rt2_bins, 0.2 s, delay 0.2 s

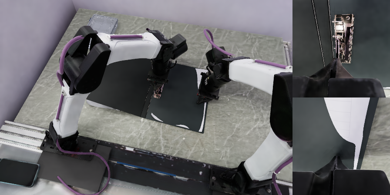R 293 -145 16, 16 17 -97, -8 -98 -19, 0. L 311 40 39, 20 3 -98, -6 -100 -4, 0. Camera -107 -7 717, 46 10 -88, 21 -98 0

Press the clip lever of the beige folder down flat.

0 128 128 128 128 128 128 255 127 128 120 127 128 128 255
